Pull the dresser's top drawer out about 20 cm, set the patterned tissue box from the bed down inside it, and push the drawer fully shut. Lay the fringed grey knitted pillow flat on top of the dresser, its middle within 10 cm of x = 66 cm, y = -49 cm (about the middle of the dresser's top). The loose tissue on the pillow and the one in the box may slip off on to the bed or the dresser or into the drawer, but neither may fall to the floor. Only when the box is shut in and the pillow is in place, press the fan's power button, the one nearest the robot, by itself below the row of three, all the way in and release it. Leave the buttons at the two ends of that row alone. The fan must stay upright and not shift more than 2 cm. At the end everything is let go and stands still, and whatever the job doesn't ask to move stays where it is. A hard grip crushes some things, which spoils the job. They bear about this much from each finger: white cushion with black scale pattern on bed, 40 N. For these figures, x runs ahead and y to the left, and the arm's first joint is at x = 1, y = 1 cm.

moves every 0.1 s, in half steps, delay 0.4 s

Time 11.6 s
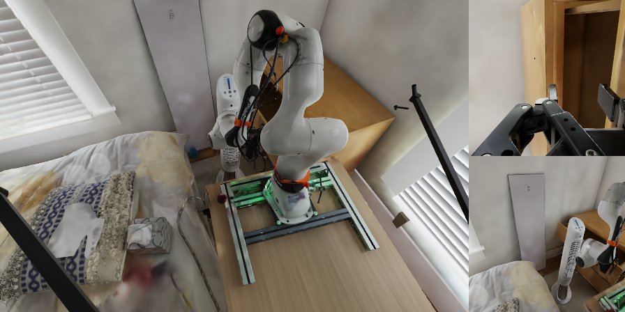C555 R546707432590526536476597492047e530582420

R511480482495502495500
R508480486
R503482493
R500488498
R498494500
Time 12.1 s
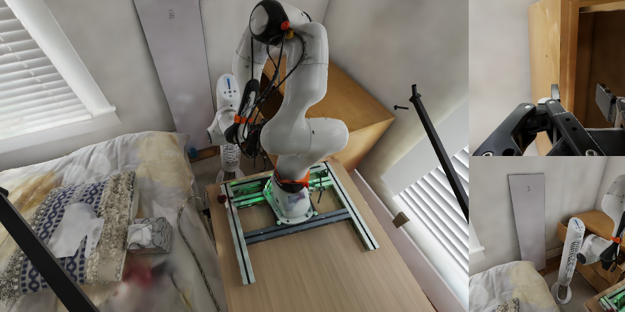C555 R547700432590525537476597492044e531573415

hold
hold
hold
hold
hold
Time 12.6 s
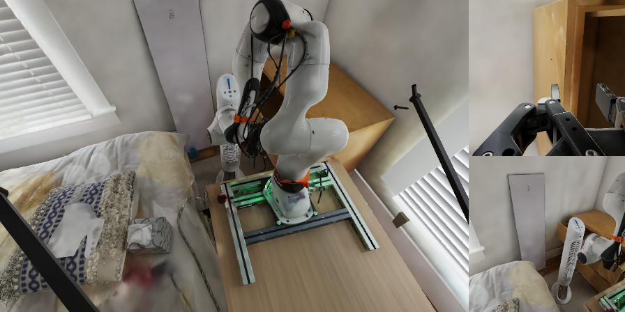C555 R547698430590524536478597491044e530571413

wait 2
R496502499e496498499
R488496492500500502500e486490489
R474490483501500504500e472476471
R458478474501500506500e455458448
R440466465504500509500e441440418
R424456454505500515500e435422388
R409452442506498521500e440410359
R395448431508498529500e453402334
R380450418508496539500e474400314
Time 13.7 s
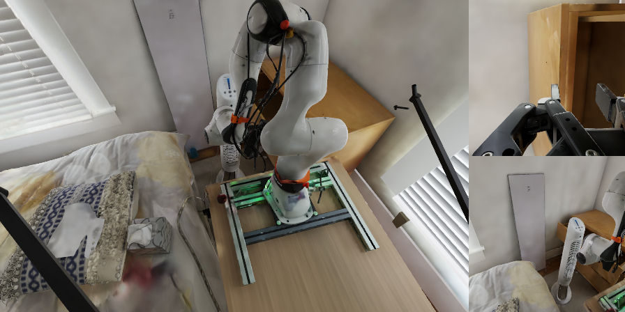C555 R543698426590527534475596490044e527569410

R365452402506496550500e504402300
R351454386503494558500e537408293
R338452371501492569500e572418296
R329448354497490576500e609432307
R323440337490488584500e641446328
